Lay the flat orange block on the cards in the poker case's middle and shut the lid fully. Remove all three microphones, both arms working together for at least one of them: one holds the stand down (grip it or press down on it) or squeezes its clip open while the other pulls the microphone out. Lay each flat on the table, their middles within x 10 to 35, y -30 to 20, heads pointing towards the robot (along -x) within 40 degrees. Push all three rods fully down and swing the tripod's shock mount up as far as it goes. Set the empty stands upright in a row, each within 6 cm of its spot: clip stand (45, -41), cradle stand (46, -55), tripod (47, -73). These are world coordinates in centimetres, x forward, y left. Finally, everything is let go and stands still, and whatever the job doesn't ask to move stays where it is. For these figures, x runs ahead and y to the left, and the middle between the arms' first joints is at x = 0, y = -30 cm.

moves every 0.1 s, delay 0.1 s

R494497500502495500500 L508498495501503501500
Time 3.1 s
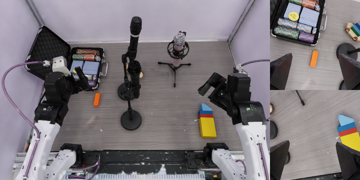C561 R574683349500568573584540463086 L432678366496542591597481513086

R487494499504490500500 L515496489502507502500
R470485499510477500500 L533490473505517504500
R455477499515466500500 L546484459508524506500
R443469500521457500500 L556479447511532507500
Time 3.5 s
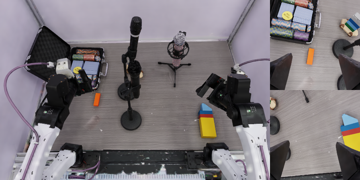C561 R570682348491566575587542473086 L439676361505539592598481502086

R436464501526453500500 L559478442513536508500
R432460501530451501490 L558481444513538508490
R430458501532451502490 L559484448513539508490
R428454501535452503493 L557486460512535507492
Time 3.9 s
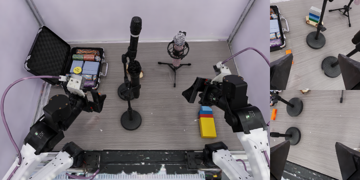C561 R552674346457551574588543521080 L460667342544525586590488458081

R427451501538453504500 L553484469512530505500
R424450501541455505500 L540483483511520502500
R424450501543457506500 L530483495509512499500
R430451501542463507500 L517485502507505498500
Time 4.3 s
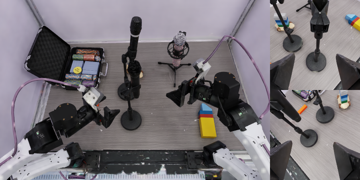C561 R528663344421526555561530574077 L478666330570523567570498428077

R437451500541468508500 L508485503506502497500
R455458501534478508500 L504486502505501496500
R469464500527485508500 L503488502504500497500
R484471500519492506500 L502489502503500497500
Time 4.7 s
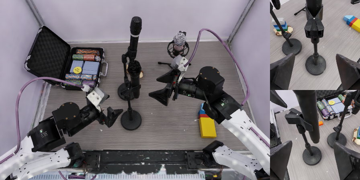C561 R513657344408512537538512592077 L479665331571521567569499428077

R492475499514495505500 L502490502503500497500
R496481499510497504500 L502490502503500497500
R497485501507498503500 L502490502503500497500
R498487501506499503500 L502490502503500497500
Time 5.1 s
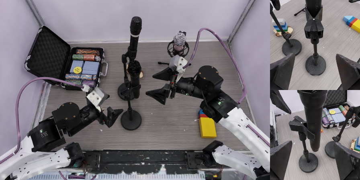C561 R511653344406506533534504594077 L479665331571521567569500428077

R498488501506499502500 L502490502503500497500
R498489501505499502500 L502491502503500497500
R498489501505499502500 L502491502503500497500
R498489501505499502500 L502491502503500497500
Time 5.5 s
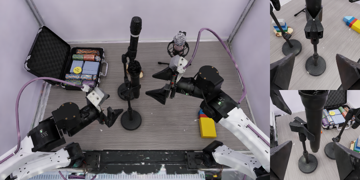C561 R510653344406505533533503594077 L479664331571520567569500428077

R498489501505500502500 L502491502502500498500
R498489501505500502500 L502492501502500498500
R498489501504500502500 L501492501502500498500
R498489501504499502500 L502492501502500498500
R499489501504499502500 L501492502502500498500
R499489501504499502500 L501492502502500498500
R499489502504500502500 L501492502502500498500
R498489501504500502500 L502492501502500498500
R498489502504500502500 L502492501502500498500
R499489502504500502500 L502492501502500498500
R499489502504500502500 L501492501502500498500
R499489502504500502500 L501492502502500498500
R499489502504500502500 L501492502502500498500
R499489502504500502500 L501492501502500498500
R499489502504500502500 L502492501502500498500
R499489502504500502500 L502492501502500498500
R499490502504500502500 L501492501502500498500
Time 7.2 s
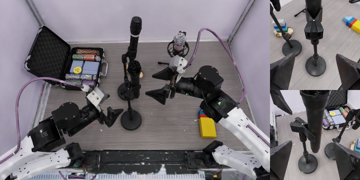C561 R510653344406505532533503595077 L479664331571520567569500427077

R499491501503500502500 L501492502502500498500
R500492500 L501492502502500498500
R500494500 L502492501502500498500
R500495500 L502492501502500497500
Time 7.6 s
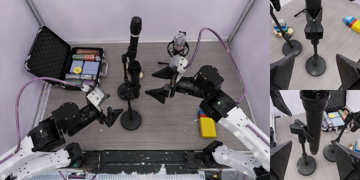C561 R510651344405503533533501595077 L479664331571520567569500427077

R500495500 L502492501502500497500
R500496500 L501492502502500498500
R500496500 L502492501
R500496499 L502493501
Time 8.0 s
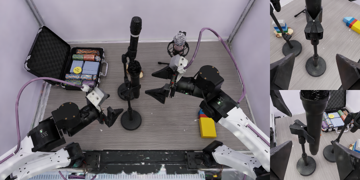C561 R510651344405503533533501595077 L479664331571520567569500427077

R498494501501500501500 L503493503502500498500
R496492503502501501500 L504493506502500497500
R490486507504501502500 L509494513502500497500
R484481510505502503500 L513495518502499497500
R480481513505503504500 L517498522502500498500
R479484515504504503500 L521499521502501498500
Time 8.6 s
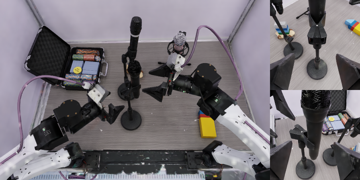C561 R506649346405501531531499595077 L481663334570519569570500429077

R479488514503504503500 L521499520503502497500
R479490514502504502500 L521497518503503496500
R479491513502504502500 L520495517503503496500
R480492512501504502500 L520494517503503496500
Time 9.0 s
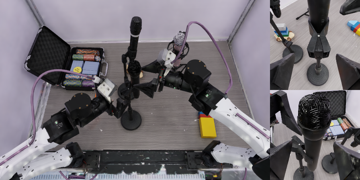C561 R498647349405499531531498595077 L487666341570520569570500429077

R485492511502504502500 L517493514503502496500
R490493509501504502500 L514491511504502496500
R496492507502503502460 L508489507504502496500
R498491504502503502460 L504488504504501496500
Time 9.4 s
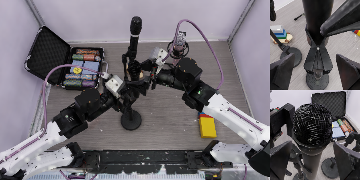C561 R494648351405499532532498595071 L491669345570522568570500428077

R500492503501502502460 L502487502504501496500
R500492503501502501462 L502489501503501497500
R501493503501503501464 L501491501502501497500
R501493503501503501464 L501491501502501497500
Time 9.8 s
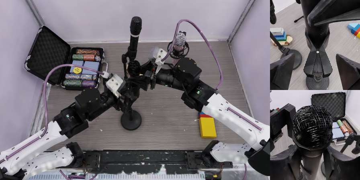C561 R493647351405499532532498595037 L492668345570520568570500428077

R501492503501503502464 L501491501502501497460
R501493503501503502490 L501491501502501497460
R501493503501503502490 L501491501502501497460
R501493503501502502490 L501491502502500497461
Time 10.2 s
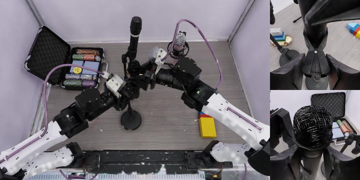C561 R493647351405499533533498595037 L492668345571520567569500427038

R501493502 L499491503502499498464
R500493500 L500491503503499498477
R500493500 L500491503503499498477
R500493500 L500491503503499498477
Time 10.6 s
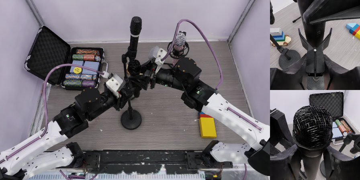C561 R493647352406499534534497594037 L492668345571520567569499427024

R500493500 L499491503503499498490
R500493500 L500491503503499498490
R500493499 L500492503503499498490
R500493499 L500491503503499498490
R500493499 L500491503503499498490
R500493500 L500491503503499498490
R500493500 L500491503503499498490
R500493500 L499491503503499498490
R500493499 L500492502503500498490
R500493499 L500492502503500498490
R500488499 L500492502503500498490
R500483499 L500492502503499498490
R500469499500500500490 L500492502503499498490
R501459497 L500492502503500498490
R500458497496499497490 L500492502503500498490
R500466496493499495490 L500492502503500498490
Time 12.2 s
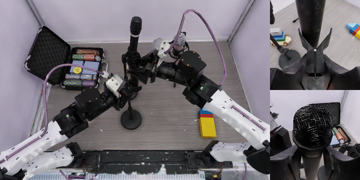C561 R493631352406492534534494594037 L492668345571520567569499427024

R499473497491499492490 L500492502503500498490
R498478496490499491490 L500492502503500498490
R502482491489498491490 L500495502502500499490
R505485486490498491490 L500497501502500500490
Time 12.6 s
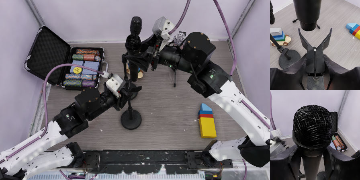C561 R493616352406492533534494594037 L492668345571520567569499427024

R520499469490499491490 L496522496495500508490
R531508452490499492490 L493547491489501515490
R535518449491499492490 L489567486485501520490
R537517452493501494490 L486587482482502524490
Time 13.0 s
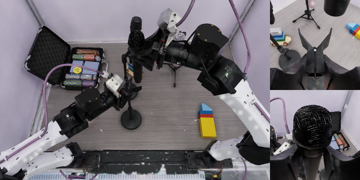C561 R499608341405496530530496595037 L492668345571520567569499427024

R525519472493502495490 L484598481483502523490
R510526491492503493490 L483607481483501523490
R498531506491503492490 L482615481482501524490
R494533510491503491490 L481616480482501525490
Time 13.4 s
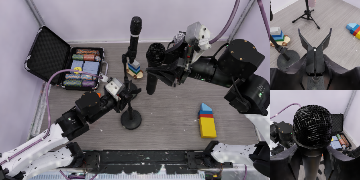C561 R507604331405493530530495595037 L492675344572517567569499427024

R494530509492503492490 L480617479482501525490
R496527507492503493490 L479618478481501525490
R499523504494502494490 L468630470475502533490
R500521503494502495490 L457642461469502541490
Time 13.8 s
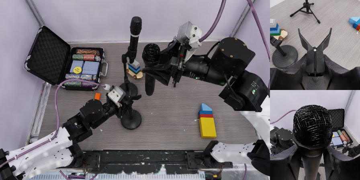C561 R506607333405496530531496595037 L492686344572517567569498427024

R500521503494502495490 L453639458467502544490
R500521504494502495490 L449637455466502546490
R500521504494502495490 L450624458468502544490
R500521503494502495490 L450622457468502544490
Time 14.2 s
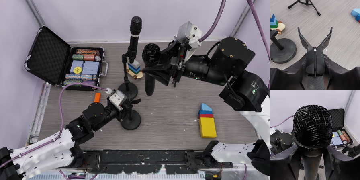C561 R506607333405496530531496595037 L491693343571521567569498427024

R499521503494502495490 L450622457468502543490
R499521503494502495490 L450622458468502543490
R500521503494502495490 L450622457468502543490
R500521504494502495490 L450622457468502544490
R500521503494502495490 L451622457468502544490
R500521503494502495490 L450622458468502544490
R499521503494502495490 L450622457468502543490
R500521503494502495490 L450622457468502543490
R500521503494502495490 L450622457468502544490
R500521503494502495490 L450622458468502544490
R500521503494502495490 L450622458468502544490
R500521503494502495490 L450622458468502543490
R500518503495502495490 L450622457468502544490
R500511502497501497490 L450622457468502544490
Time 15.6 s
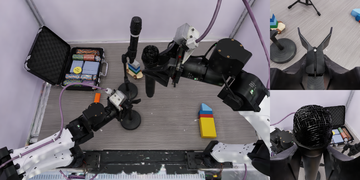C561 R505611333405500531531498595037 L491693343571521567569498427024

R501504500 L451622457468502543490
L450622458468502543490
L450622457468502543490
L450622458468502544490
L451622457468502543490
L458609464473502538490
L467595471477502533490
L482556483487501520490
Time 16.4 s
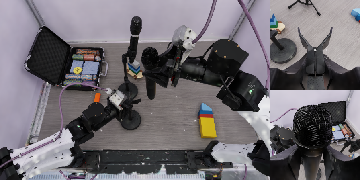C561 R506613333405502532532500595037 L491693343571521567569498427024

L497517496497500507490
L500501499501500502490
L504487501504501498490
L504488501504501498540
L504490501504501498540
L504491500503501499540
L502494499502500500510
L502497498501500500506
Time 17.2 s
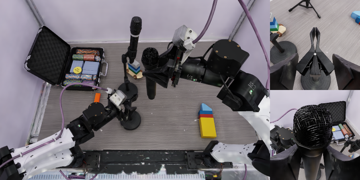C561 R506613333405502532532500595037 L492692344572519567569499427065

L501497498
L501497498
L501498498
L501498498
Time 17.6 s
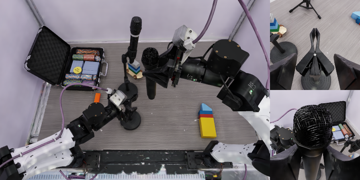C561 R506613333405502532532500595037 L492691344571518568569500427069

L501498498
L501498498
L497498494
L492498490
L480498479
L469503470498500502500
R490501501503499498490 L454520473491495510500
R481501502506498495490 L444539481484490517500
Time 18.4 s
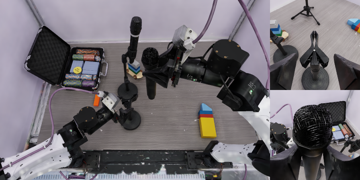C561 R505613333405502532532500595037 L487683339573509568568499427069

R456507503516495489490 L437561502472480526500
R439508506526493483490 L433572518463473531500
R429522506535491477490 L435568530458468529500
R430536508541491472490 L441566534455468526500
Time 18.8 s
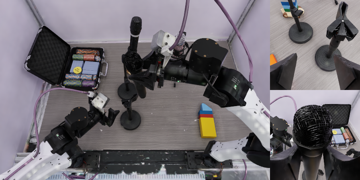C561 R491615332403508523522486597037 L470693342554533577582501442069

R444555507543490468490 L448564536452471520489
R457558504545487469490 L453559537452472514489
R469564503542485470490 L458548534456475508491
R475569502539483470490 L463541528460477504500
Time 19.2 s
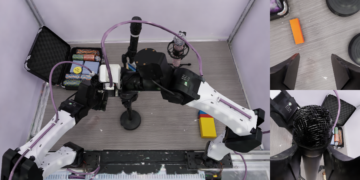C561 R470635332406531516499451587037 L452713358514576563596504473059

R480581502534482469490 L472527514469482501500
R482591502530481467490 L479518505476486499500
R486594503525481467490 L489511492483492498500
R489593502522480468490 L496505486488495498500
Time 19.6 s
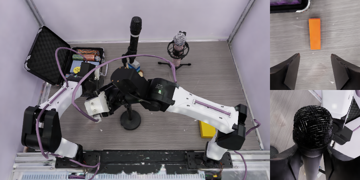C561 R463662331418556512464433565037 L442723368501592540600503491058

R492591501518479468490 L500502484491497498500
R494591500516479468490 L501501486493498498500
R495592500513478467490 L502500488494498498500
R497594500510478465490 L502500488494498498500
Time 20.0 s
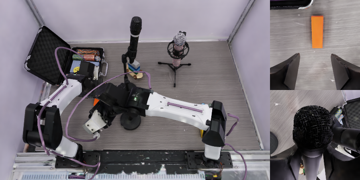C561 R459690332436577507434441547037 L441724367500592538600503492058

R499592500507478465490 L501500488494498498500
R499584501505478466490 L501500488494498498500
R501568500504480472490 L501500488494498498500
R503558499502483475490 L501500489494498498500
